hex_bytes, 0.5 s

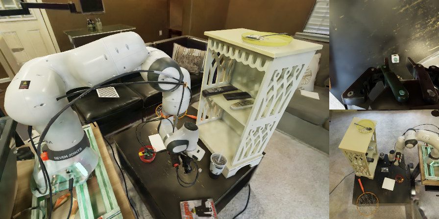R 114 851 577, -2 100 -1, -17 0 99, 38. Camera 900, -1 58 81, 100 1 0

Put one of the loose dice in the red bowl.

8028008A48008008008D1
